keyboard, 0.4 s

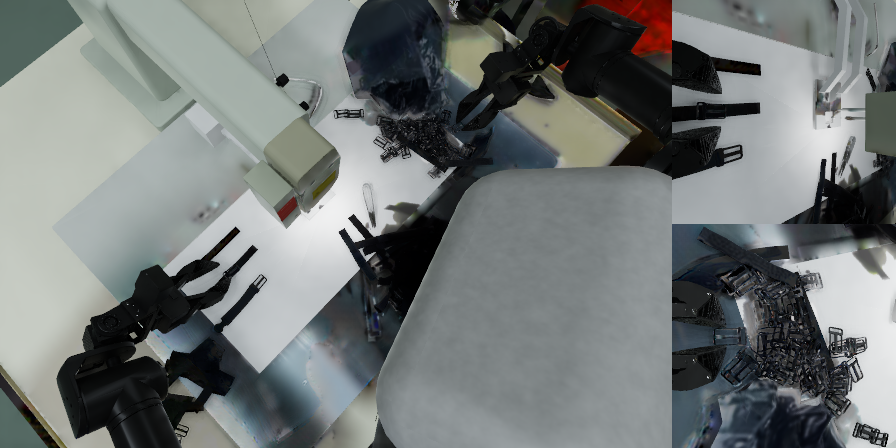R 295 904 468, -42 88 -21, -47 -1 88, 18. L -235 871 115, 53 68 51, 69 0 -72, 33. Camera 916, 0 97 24, 100 0 0

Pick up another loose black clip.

R> r7 w1 x18 L> r2 s1
